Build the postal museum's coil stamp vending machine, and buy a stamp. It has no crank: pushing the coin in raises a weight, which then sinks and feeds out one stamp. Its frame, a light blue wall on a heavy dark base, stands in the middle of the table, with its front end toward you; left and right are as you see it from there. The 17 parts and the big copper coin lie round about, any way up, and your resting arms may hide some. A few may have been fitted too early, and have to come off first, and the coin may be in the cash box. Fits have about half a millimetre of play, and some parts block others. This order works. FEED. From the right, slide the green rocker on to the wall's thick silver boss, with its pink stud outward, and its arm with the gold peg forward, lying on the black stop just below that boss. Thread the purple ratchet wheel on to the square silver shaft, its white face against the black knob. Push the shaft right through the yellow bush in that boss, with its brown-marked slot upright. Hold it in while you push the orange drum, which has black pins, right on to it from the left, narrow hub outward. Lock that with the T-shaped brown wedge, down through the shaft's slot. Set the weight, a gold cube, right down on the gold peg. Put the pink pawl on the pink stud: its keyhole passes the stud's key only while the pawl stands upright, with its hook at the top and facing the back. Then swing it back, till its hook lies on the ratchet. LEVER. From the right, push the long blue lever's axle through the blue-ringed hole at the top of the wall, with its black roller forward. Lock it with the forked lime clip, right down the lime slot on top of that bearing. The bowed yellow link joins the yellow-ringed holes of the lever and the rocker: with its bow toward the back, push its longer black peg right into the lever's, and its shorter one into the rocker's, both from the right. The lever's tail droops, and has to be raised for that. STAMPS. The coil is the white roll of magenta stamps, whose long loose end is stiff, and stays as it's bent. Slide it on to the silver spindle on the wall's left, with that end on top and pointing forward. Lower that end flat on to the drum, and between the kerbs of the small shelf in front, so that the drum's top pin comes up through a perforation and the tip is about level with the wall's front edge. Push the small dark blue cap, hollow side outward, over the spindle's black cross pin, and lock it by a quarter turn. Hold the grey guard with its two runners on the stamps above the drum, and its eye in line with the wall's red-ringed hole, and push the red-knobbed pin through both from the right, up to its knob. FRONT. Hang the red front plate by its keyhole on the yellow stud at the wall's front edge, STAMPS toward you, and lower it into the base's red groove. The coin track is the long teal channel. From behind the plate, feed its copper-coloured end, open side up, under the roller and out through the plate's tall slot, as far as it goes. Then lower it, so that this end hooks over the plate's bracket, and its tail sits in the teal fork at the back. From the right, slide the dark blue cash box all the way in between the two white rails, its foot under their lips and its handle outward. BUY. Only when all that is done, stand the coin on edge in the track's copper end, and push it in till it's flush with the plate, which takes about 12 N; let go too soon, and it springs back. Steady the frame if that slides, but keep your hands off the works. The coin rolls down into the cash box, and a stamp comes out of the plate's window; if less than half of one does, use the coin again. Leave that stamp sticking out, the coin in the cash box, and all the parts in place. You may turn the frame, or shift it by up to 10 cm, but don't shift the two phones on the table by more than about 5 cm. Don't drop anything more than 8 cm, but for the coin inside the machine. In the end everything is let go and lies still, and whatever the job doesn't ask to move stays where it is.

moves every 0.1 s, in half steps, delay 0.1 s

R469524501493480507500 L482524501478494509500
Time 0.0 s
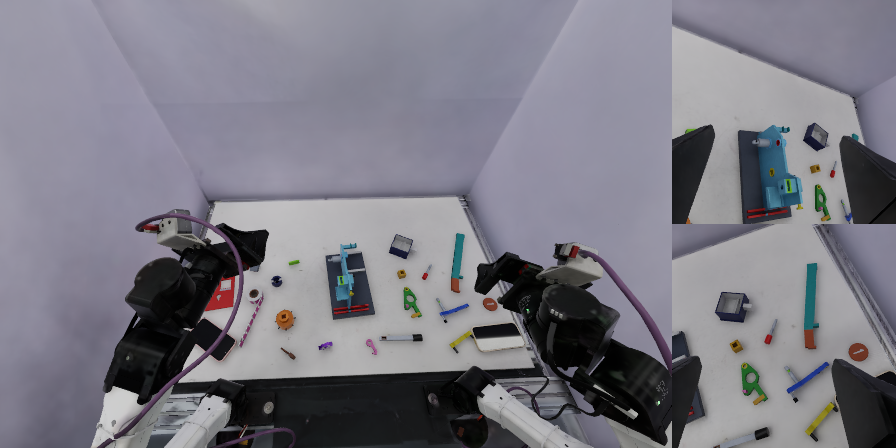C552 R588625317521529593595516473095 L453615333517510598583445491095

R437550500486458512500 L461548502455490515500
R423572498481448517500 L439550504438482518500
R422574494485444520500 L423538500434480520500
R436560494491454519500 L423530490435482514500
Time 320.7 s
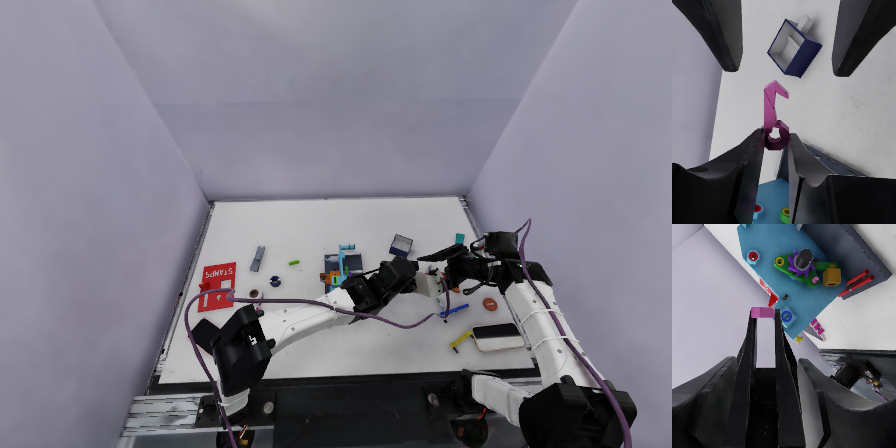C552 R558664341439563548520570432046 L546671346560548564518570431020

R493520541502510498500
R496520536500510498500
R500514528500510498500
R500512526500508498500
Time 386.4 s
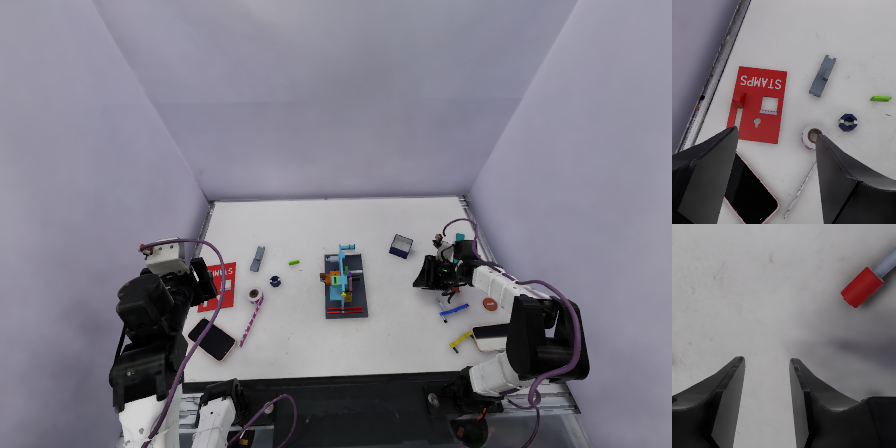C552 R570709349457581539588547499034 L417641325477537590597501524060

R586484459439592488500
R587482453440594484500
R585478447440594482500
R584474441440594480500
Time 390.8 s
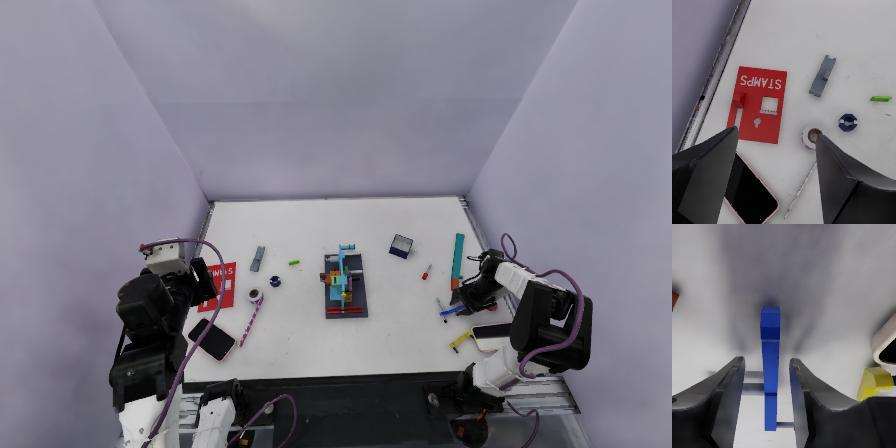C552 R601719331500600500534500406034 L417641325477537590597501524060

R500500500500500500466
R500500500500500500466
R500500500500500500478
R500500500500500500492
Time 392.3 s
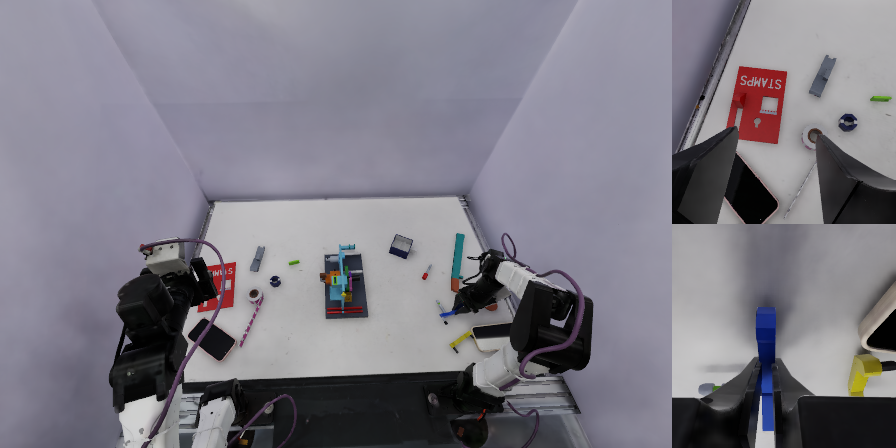C552 R600717329499600497534497406009 L417641325477537590597501524060

R432408596546452514492 L544500540491538519500
R388410606554432519492 L577502563485562528492
R363410612559420522492 L605496580486578534492
R346400611565416525492 L624488585492588537490
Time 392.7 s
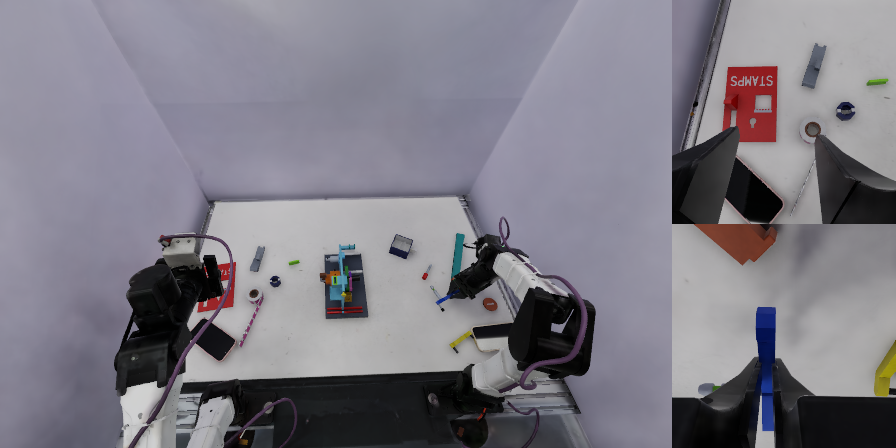C552 R592707340495599512551513415009 L423645330489543590599508508056

R339392610571414526492 L635486580496592538495
R333384595573412528492 L646486572502594537492
R327378580573412528492 L653488567504596535495
R322370561572412530492 L664492553509596532493
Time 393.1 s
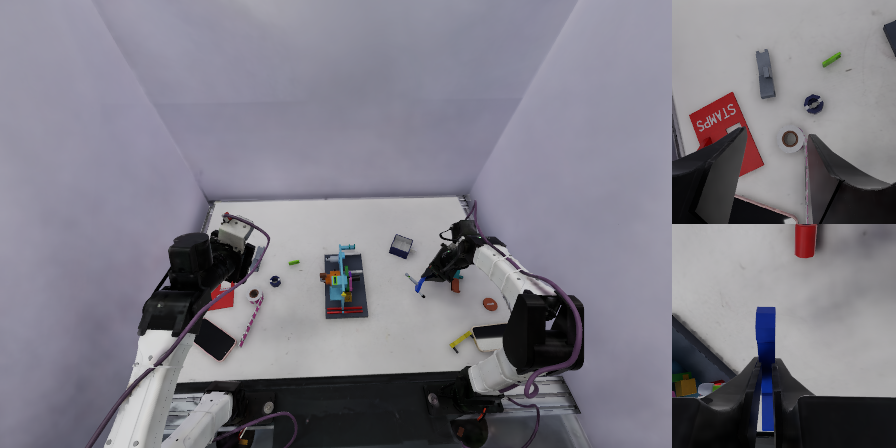C552 R570698353476592530576537447010 L443649342520553582590522463046

R318362546574412530492 L671492546514596529500
R328362527570418531492 L677500530516594527500
R338364514566422531492 L679504521517592523500
R364376504556436527492 L679506508519590519500
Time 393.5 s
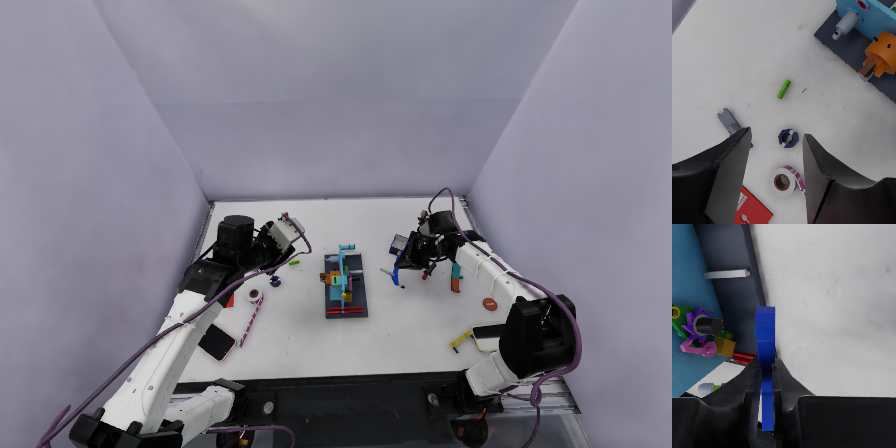C552 R546687357453580538584554489010 L468653348547559566560533427041

R385388500549446524492 L678506500520588517500
R421408500540462518492 L676510486520586513500
R449422504532474517492 L678514476521582509500
R468432507526482514492 L665516470517572505500
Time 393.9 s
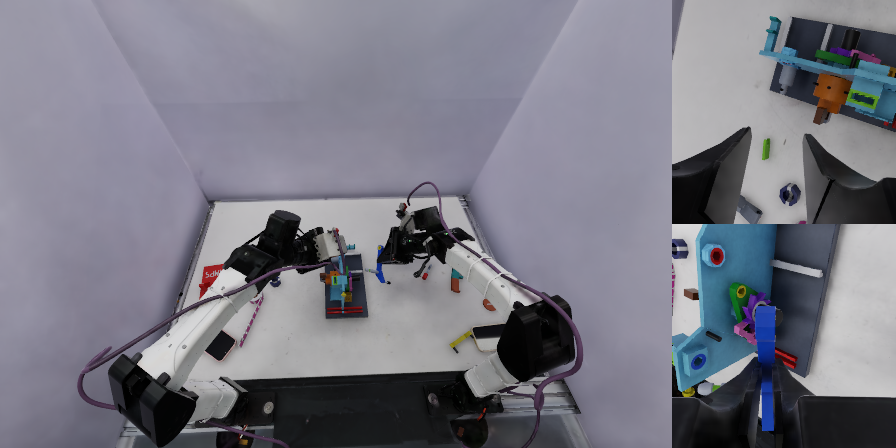C552 R533680356441572536580559514010 L493659348564562545522541411041

R474434508524486514492 L653514470516564503500
R474436508522488512492 L623516481512546498500
R474436508522488512492 L599518490509532497500
R477442506520488511492 L564508494505518495500
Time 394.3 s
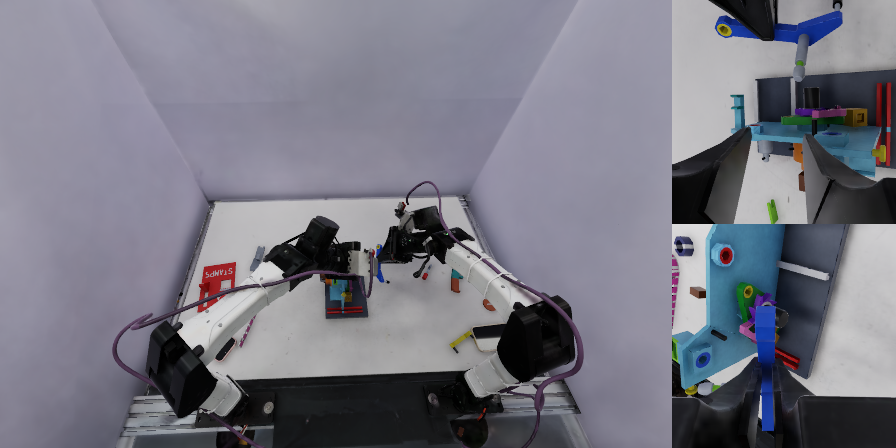C552 R532678357439570537578560517010 L513666344571564528495544411041

R481458503515490508492 L541494498505512495500
R490482498507494505492 L527480498505508493500
R496502499 L523476498505508493500
R500510498 L521476497503508492500
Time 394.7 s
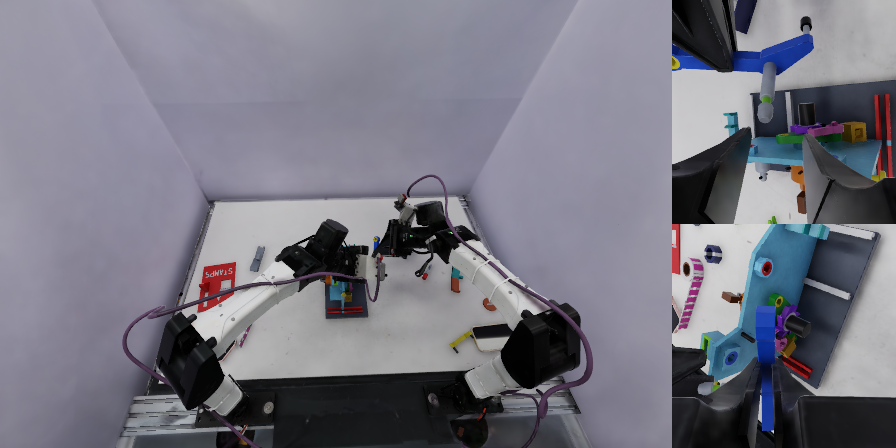C552 R529670358433563540574562527010 L517669344572565525491545411041

R502512498 L521478495503508492500
R502512498 L519482495503508494500
R502512498 L515492494501506496500
R502512498 L509498495
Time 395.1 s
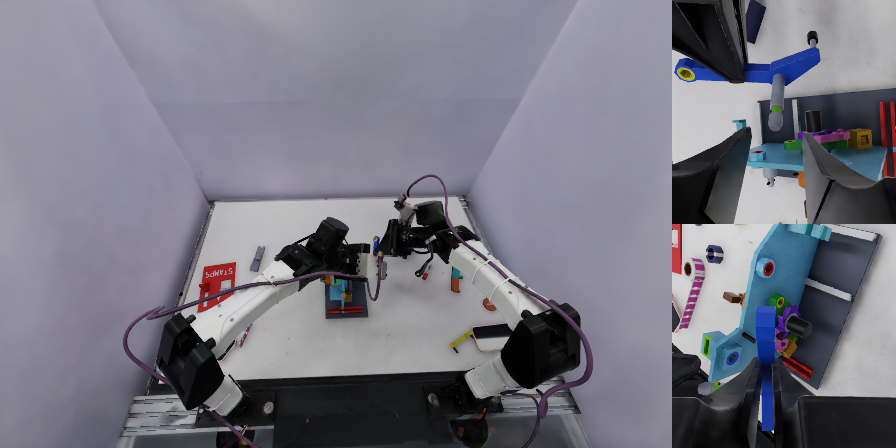C552 R529670358433563540574562527010 L519666344574562525491547412041

R502512498 L502502498
R502510498
R502510498
R502510498
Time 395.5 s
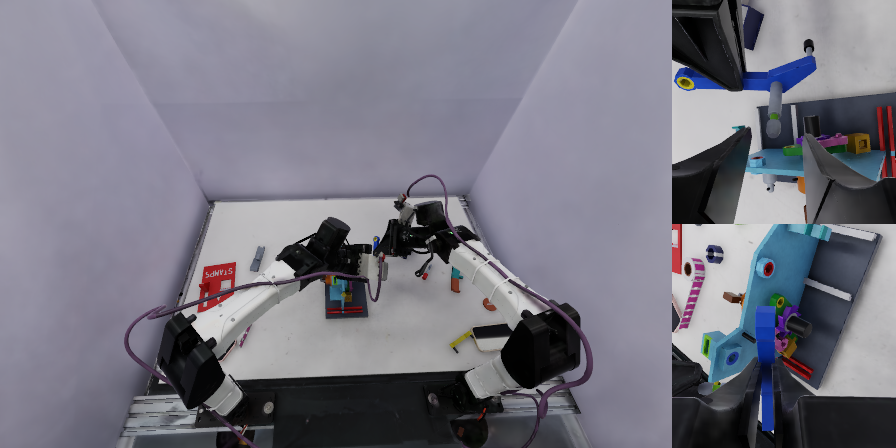C552 R529670358433563540574562527010 L520666343575562524490546412041

R502510498
R502508498
R500506500
R500504500
R500504500
R502504500
R502504502
R502504500
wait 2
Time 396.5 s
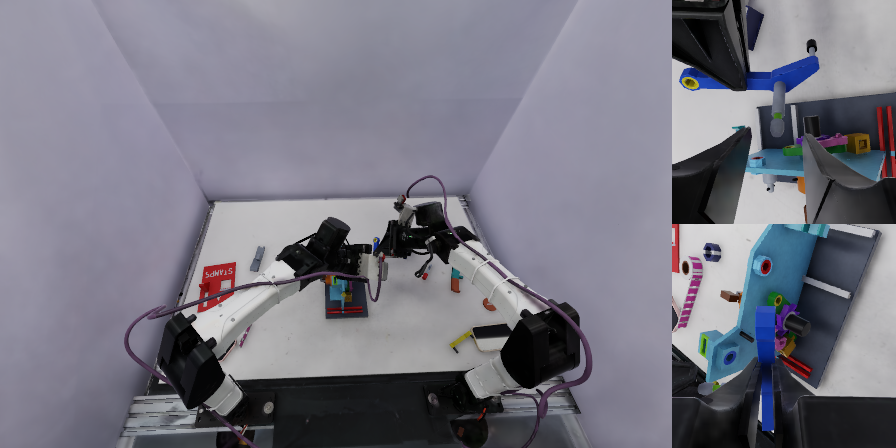C552 R529671357434563540574562526009 L520666343575562524490546412041

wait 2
L514512504
L525520508500498500500
L533524511502496498500
L533518511
L529508511505494497500
